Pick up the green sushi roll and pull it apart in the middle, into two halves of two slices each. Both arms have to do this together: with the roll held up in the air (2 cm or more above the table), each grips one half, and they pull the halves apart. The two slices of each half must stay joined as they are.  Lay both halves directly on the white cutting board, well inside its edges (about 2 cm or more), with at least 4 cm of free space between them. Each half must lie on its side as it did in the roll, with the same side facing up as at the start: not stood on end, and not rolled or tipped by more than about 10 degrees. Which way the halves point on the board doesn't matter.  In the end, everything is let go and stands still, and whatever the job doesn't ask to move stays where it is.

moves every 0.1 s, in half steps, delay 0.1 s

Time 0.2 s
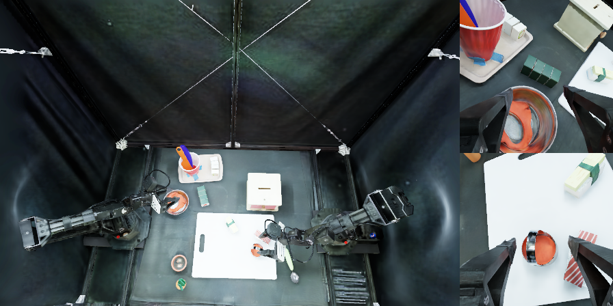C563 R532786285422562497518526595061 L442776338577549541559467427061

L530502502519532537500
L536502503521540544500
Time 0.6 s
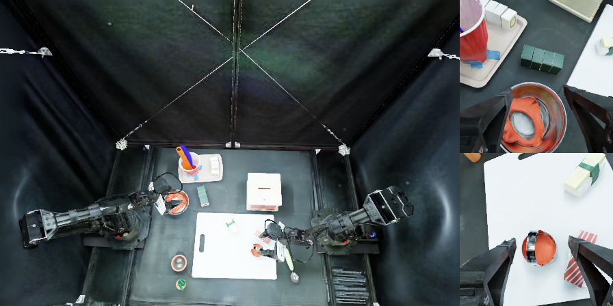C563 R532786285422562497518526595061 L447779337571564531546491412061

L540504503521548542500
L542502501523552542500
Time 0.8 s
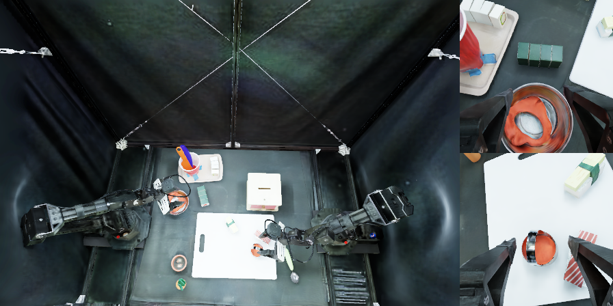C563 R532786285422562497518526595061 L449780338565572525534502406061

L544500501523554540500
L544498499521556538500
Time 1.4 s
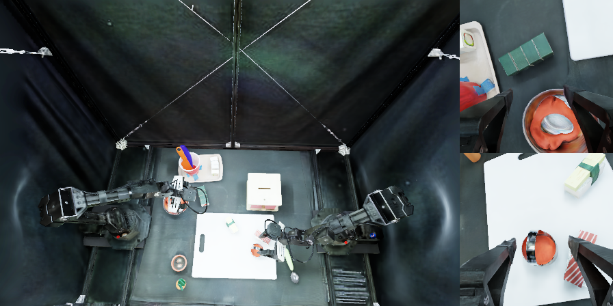C563 R532786285422562497518526595061 L458784337542590513477524406061

L542498501520558533500
L544498499520558533500
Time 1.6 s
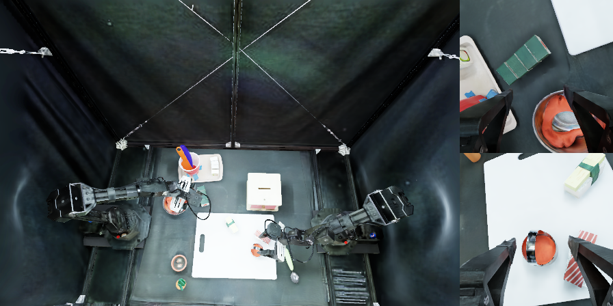C563 R532786285422562497518526595061 L461785338533594511457525413061

L544498499520560533500
L542500499520560535500
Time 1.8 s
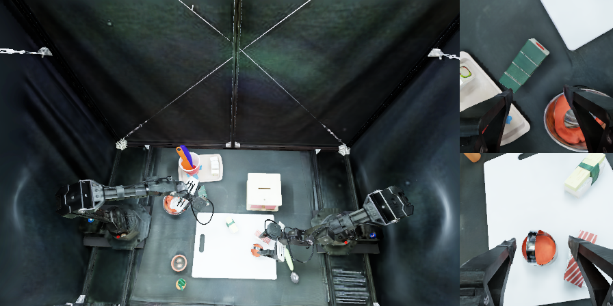C563 R532786285422562497518526595061 L464786337524596511439524424061

L540502501520558535500
L538504501518556535500
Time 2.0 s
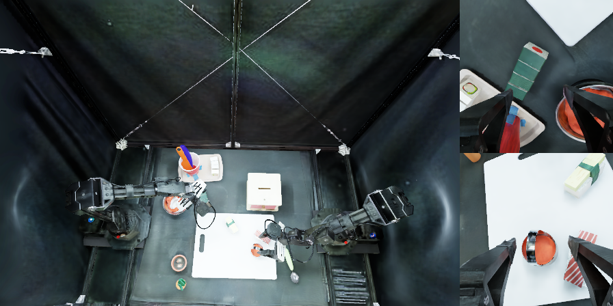C563 R532786285422562497518526595061 L466788338514598513424519438061

L536506499518556535500
L530504498514546531500
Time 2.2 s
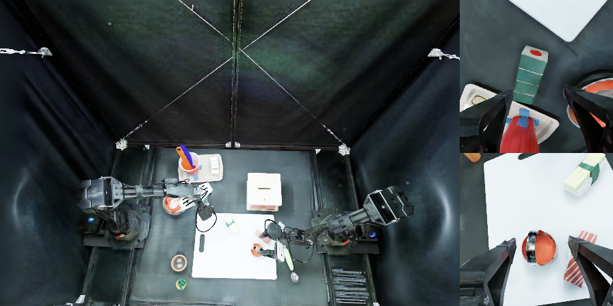C563 R532786285422562497518526595061 L468790338505599516412512454061

L524502500512538527500
L516496499507524517500
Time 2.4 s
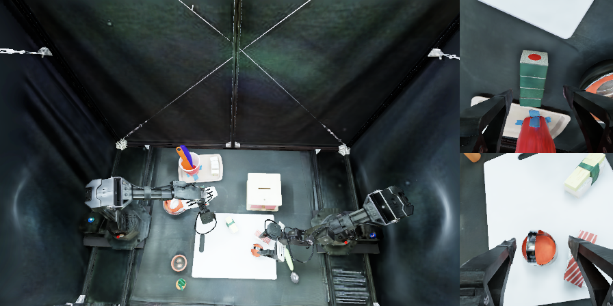C563 R532786285422562497518526595061 L470792338497598520406504465061

L514492499505516510500
L512488499502508502500
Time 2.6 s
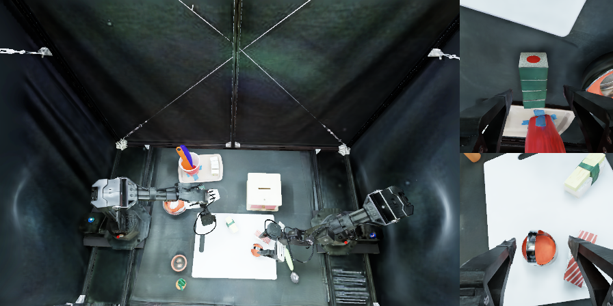C563 R532786285422562497518526595061 L470793338493597521405499470061

L510486497
L510484497
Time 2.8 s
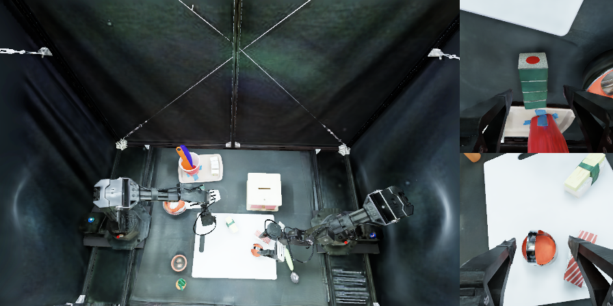C563 R532786285422562497518526595061 L470793338492597522404498472061

L510484497
L510484497
L510484497
L510484499
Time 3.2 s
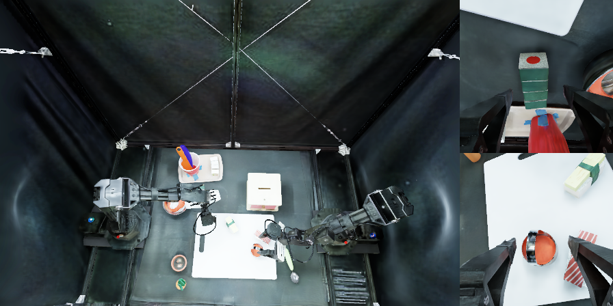C563 R532786285422562497518526595061 L471793338492597522404499472061

L508486499
L504488500
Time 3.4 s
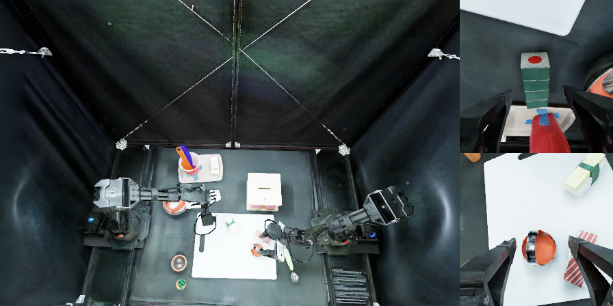C563 R532786285422562497518526595061 L471792338493597522404499472061

L502492500
L500496500
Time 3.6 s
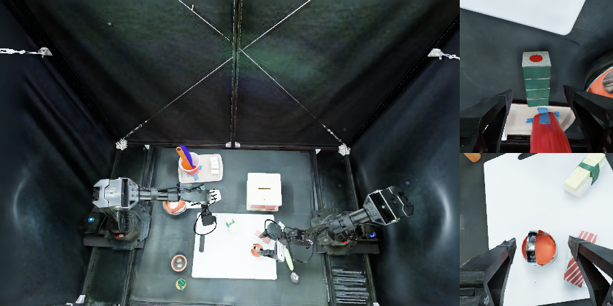C563 R532786285422562497518526595061 L471791338494597522404500472061

hold
hold
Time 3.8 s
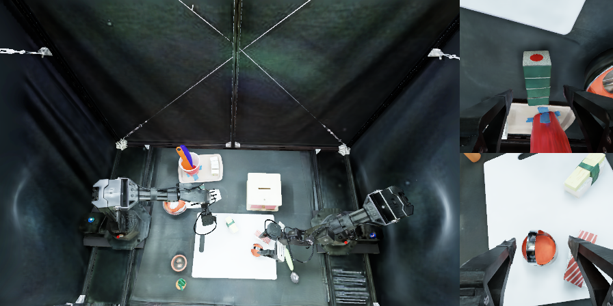C563 R532786285422562497518526595061 L471791338494597522404500472061

hold
L500520506
L499540512
L497558518
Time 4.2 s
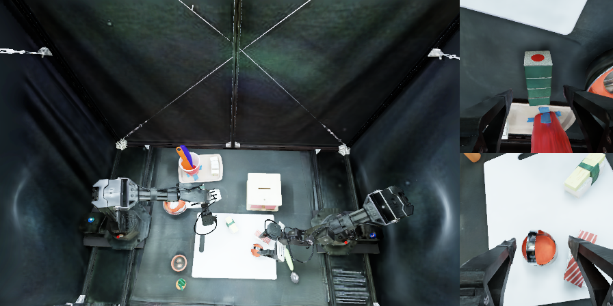C563 R532786285422562497518526595061 L473792338496597522404502473061

L490570521
L484564521500496506500
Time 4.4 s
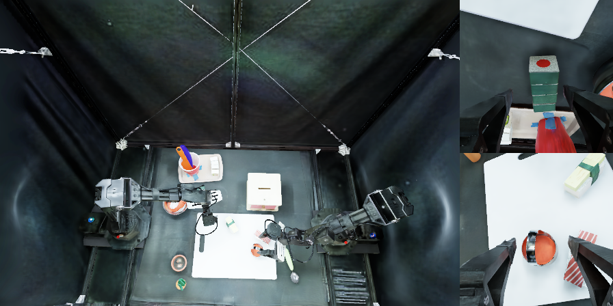C563 R532786285422562497518526595061 L474796339497597522404503474061

L483554517500496506500
L483538511500496506500
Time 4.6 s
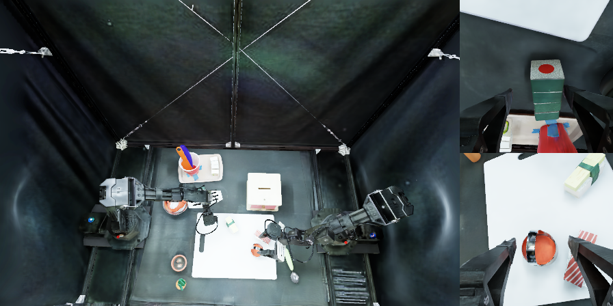C563 R532786285422562497518526595061 L474800340497597522403502474061

L483526509500496506500
L483518507500496506500
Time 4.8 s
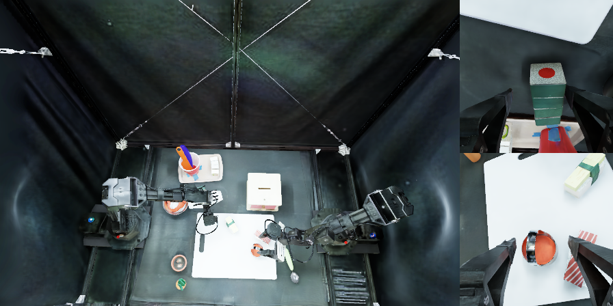C563 R532786285422562497518526595061 L474801340496597522403502474061

L483516507500496504500
L481518507500496506500
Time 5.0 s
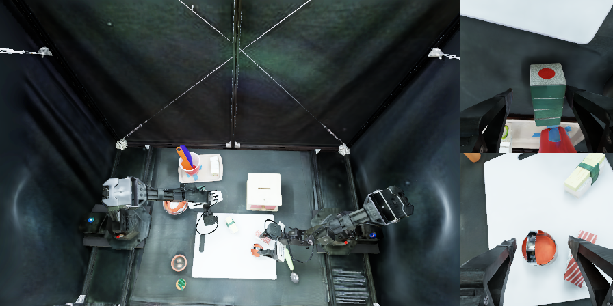C563 R532786285422562497518526595061 L474801340496597522403502474061

L483516507500496506500
L488512505
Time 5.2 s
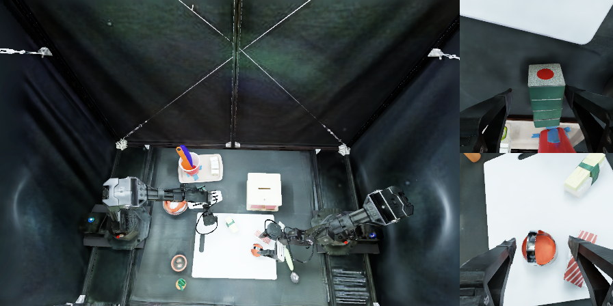C563 R532786285422562497518526595061 L473802341495597522404501474061

L492506503
L494504502
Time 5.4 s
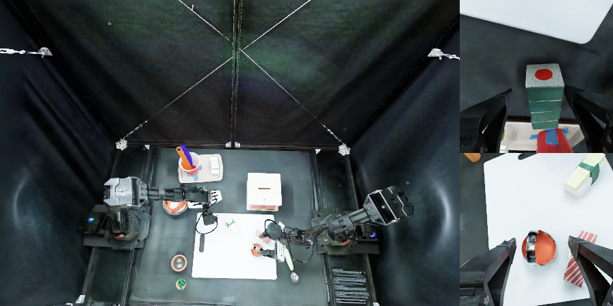C563 R532786285422562497518526595061 L472803341494597522404500473061

L496504502
hold
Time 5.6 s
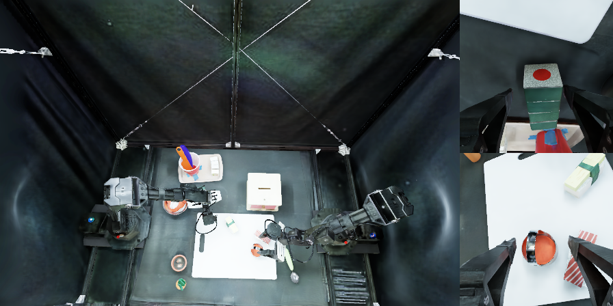C563 R532786285422562497518526595061 L472803341494597522404500473061

hold
hold
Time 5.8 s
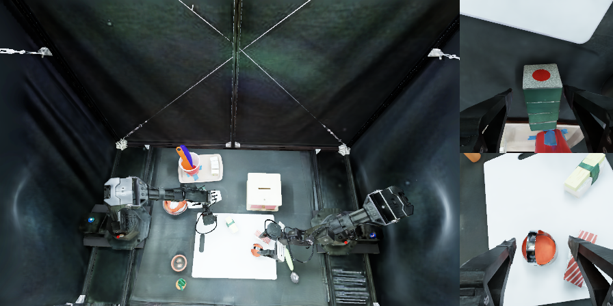C563 R532786285422562497518526595061 L472803341494597522404500473061

hold
L500500500500500500460
L500500500500500500460
